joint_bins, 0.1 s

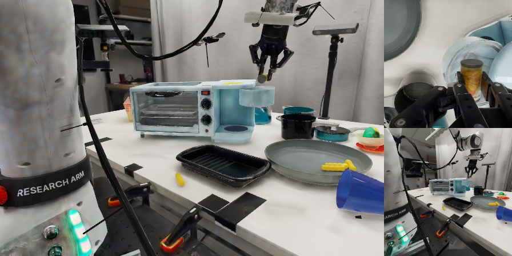R joints -8 17 4 -102 11 118 -18, 632 4 233, -2 19 -98, -16 97 19, 25. Camera -76 -405 286, 66 70 -26, 72 -69 -4

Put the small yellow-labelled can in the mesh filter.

128 128 128 128 128 129 128 0
